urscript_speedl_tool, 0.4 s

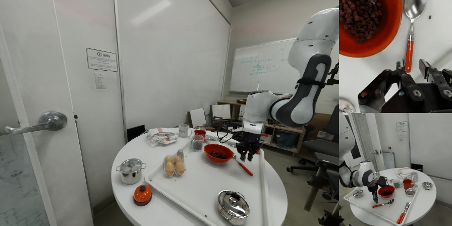R 405 366 528, 0 100 -1, 99 0 14, 32. Camera 436, 1 24 97, 100 -2 0

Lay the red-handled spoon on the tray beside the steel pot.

speedl(in_tool([-0.001, -0.001, 0.004, 0.01, -0.01, 0.00]), a=5)
rq_move(158)
